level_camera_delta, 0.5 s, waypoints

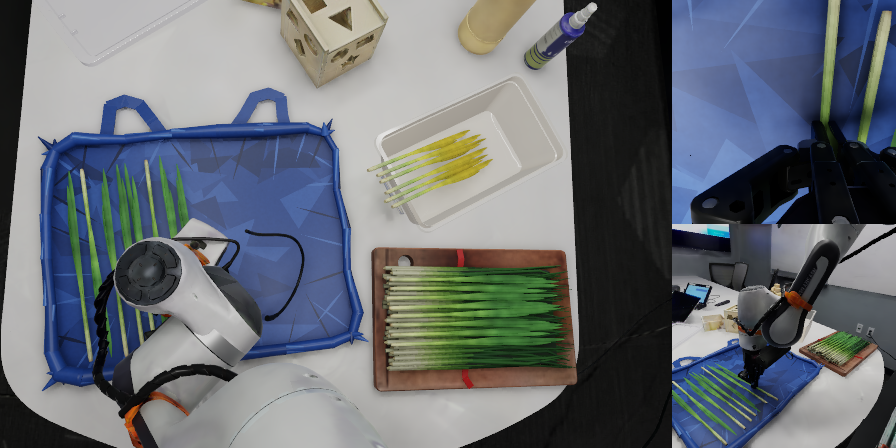R -123 836 29, 0 100 -1, -97 0 -24, 6. Camera 853, 15 97 17, 99 -15 0

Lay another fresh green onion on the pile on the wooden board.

R536417491500516500494
